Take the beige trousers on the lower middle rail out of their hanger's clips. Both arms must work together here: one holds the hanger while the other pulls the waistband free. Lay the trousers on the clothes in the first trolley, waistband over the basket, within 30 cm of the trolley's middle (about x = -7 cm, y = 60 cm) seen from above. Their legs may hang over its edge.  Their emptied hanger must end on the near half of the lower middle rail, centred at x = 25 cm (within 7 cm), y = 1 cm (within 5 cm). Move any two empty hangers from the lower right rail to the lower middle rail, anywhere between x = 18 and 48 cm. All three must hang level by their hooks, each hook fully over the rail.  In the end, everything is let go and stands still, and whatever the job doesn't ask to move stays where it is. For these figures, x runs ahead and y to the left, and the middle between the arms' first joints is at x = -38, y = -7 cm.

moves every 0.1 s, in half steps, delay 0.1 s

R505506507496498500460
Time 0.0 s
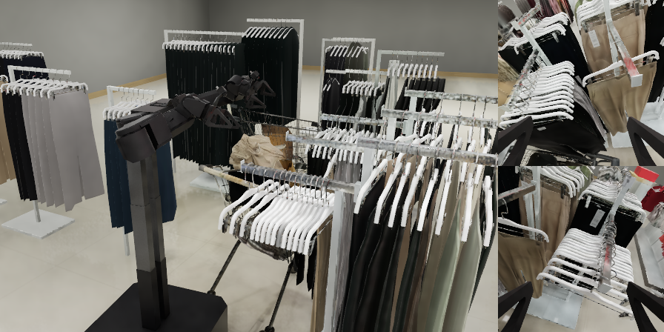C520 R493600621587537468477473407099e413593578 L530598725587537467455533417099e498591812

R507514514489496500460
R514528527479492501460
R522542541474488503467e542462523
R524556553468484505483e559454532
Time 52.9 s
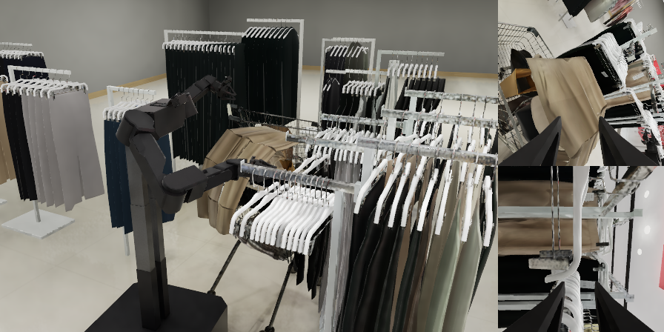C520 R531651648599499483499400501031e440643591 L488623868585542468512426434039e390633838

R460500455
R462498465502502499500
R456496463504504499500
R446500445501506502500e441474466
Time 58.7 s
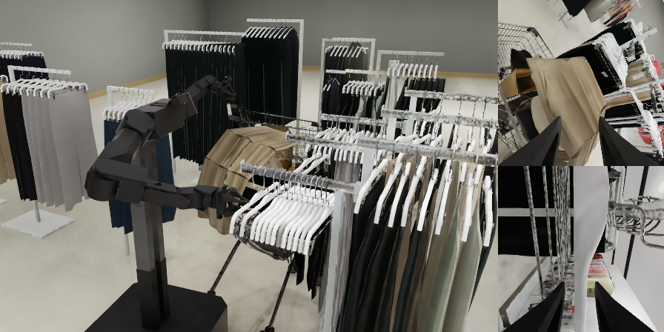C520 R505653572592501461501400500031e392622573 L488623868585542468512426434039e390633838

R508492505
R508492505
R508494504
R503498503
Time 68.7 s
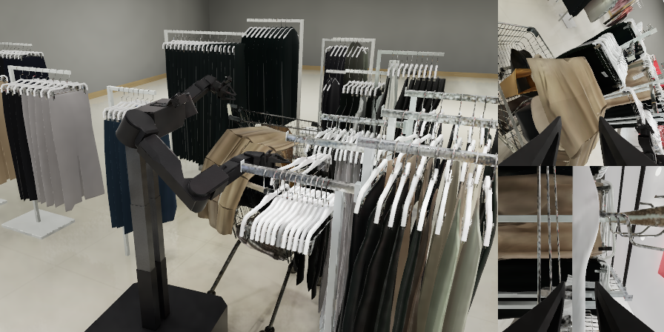C520 R547653665593500463500400500031e459657616 L488623868585542468512426434039e390633838

R436500534500488500500e471532491
R421494529504482499500
R419484513503480497500
R428486501501484497500
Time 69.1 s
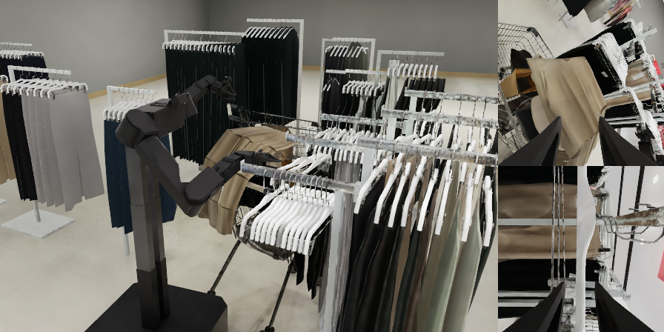C520 R537652669595500469500400500031e455661614 L488623868585542468512426434039e390633838

R437490504500484500500
R445492507501484502500
R449492500500486500500e462510473
R456496503501486502500e465514479
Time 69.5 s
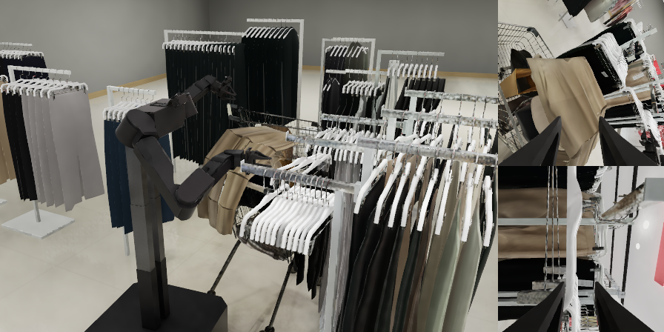C520 R527649667597499476499400501031e449660607 L488623868585542468512426434039e390633838

R462496501504490500500
R474488499503494497500
R478490499
R477492502502494499500
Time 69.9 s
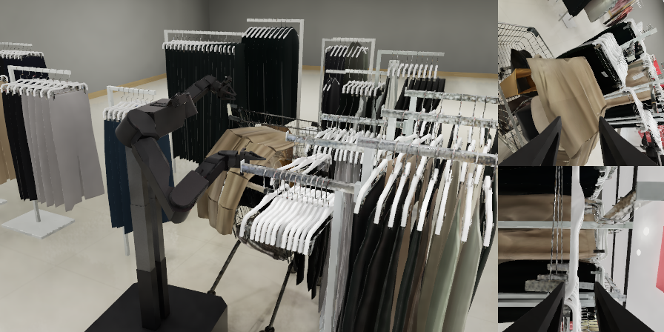C520 R522650667598500481500400501031e444662604 L488623868585542468512426434039e390633838

R475492501502492499500
R475494496500494500500
R475496501501494502500e480510492
R478496504503494501500e482514498
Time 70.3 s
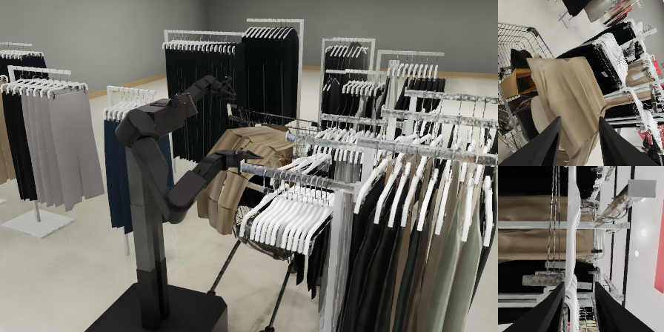C520 R520648666599499483499400502031e442661602 L488623868585542468512426434039e390633838

R484498504
R489498504
R491496503
R491498503
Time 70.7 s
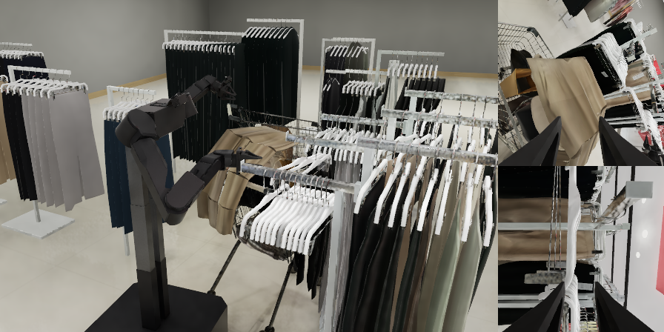C520 R519648666599500484500400500031e441663602 L488623868585542468512426434039e390633838

R491496503
R492498501
R496500501
hold
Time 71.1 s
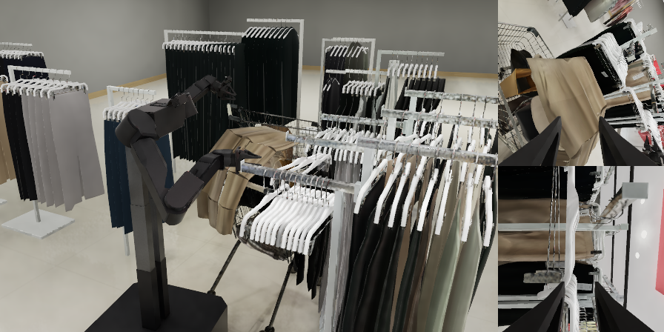C520 R518648667599499485499400500031e440663602 L488623868585542468512426434039e390633838

hold
hold
hold
hold
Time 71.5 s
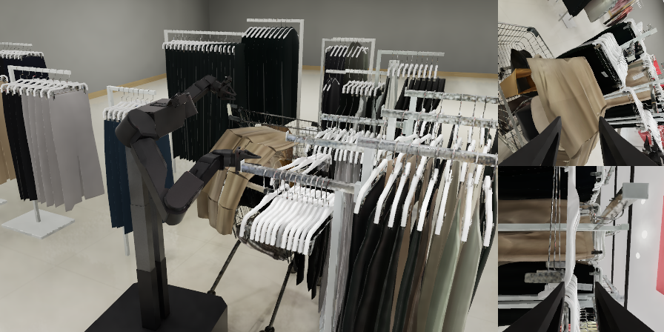C520 R518648667599499485499400500031e440663602 L488623868585542468512426434039e390633838

hold
hold
hold
hold
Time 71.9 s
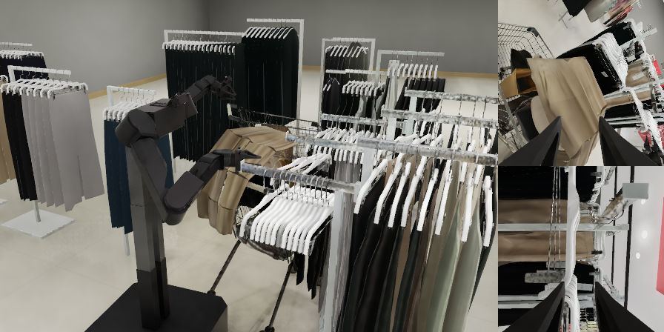C520 R518648667599499485499400500031e440663602 L488623868585542468512426434039e390633838

hold
hold
hold
hold
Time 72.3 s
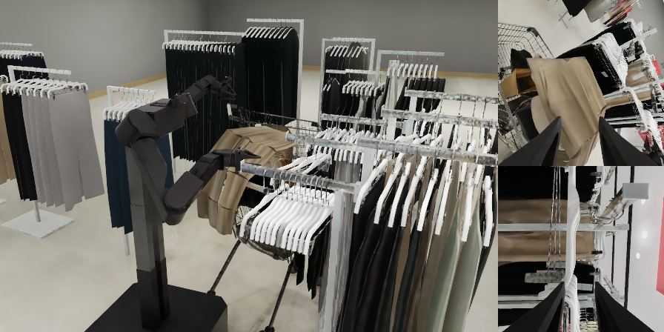C520 R518648667599499485499400500031e440663602 L488623868585542468512426434039e390633838

done
